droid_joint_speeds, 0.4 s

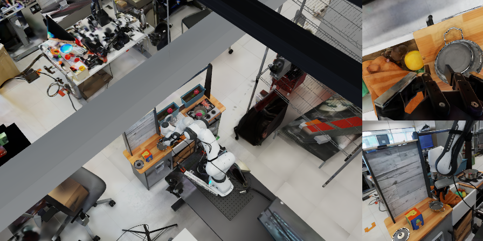R joints -6 55 11 -102 -23 156 39, 614 62 220, 0 0 -100, 31 95 0, 33. Camera -612 942 3153, 39 -34 -86, -64 -76 1

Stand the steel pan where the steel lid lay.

[0.03, 0.14, -0.02, 0.11, -0.01, 0.03, 0.01, 0.62]
